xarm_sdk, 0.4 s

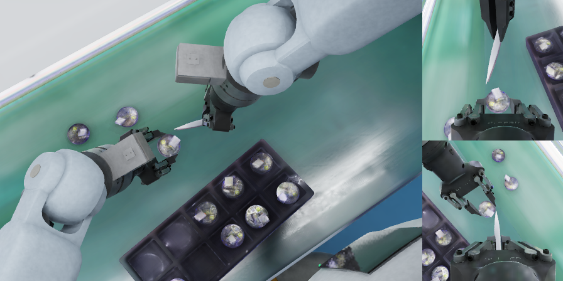R 408 -1 153, 19 16 -97, 83 -56 7, 9. L 432 64 64, 19 -56 -81, -97 5 -25, 41. Camera 136 163 967, 28 -18 -94, -54 -84 0
right.set_servo_cartesian([407.7, -1.1, 152.8, 175.8, -13.9, 56.8])
right.set_gripper_position(75)
left.set_servo_cartesian([432.3, 64.4, 64.3, -162.6, -32.2, -102.2])
left.set_gripper_position(341)

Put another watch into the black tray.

right.set_servo_cartesian([402.5, -4.8, 155.6, 175.9, -13.7, 56.8])
right.set_gripper_position(0)
left.set_servo_cartesian([387.5, 87.5, 61.0, -167.7, -37.9, -95.8])
left.set_gripper_position(226)
